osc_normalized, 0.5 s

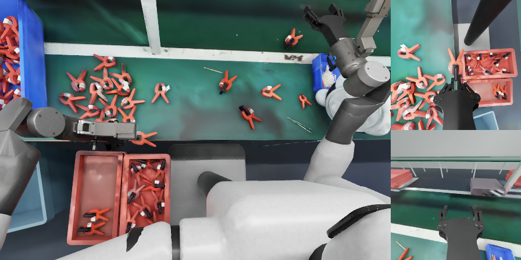R 570 -232 226, 95 14 -27, 14 -99 0, 72. L 210 352 61, -3 -44 -90, -100 6 0, 10. Camera 150 195 718, 13 -10 -99, -2 -99 10

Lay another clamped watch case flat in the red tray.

[0.000, 0.000, 0.000, 0.000, 0.000, 0.000, -1.00, -0.300, 0.287, -0.167, 0.006, 0.007, 0.006, 1.00]
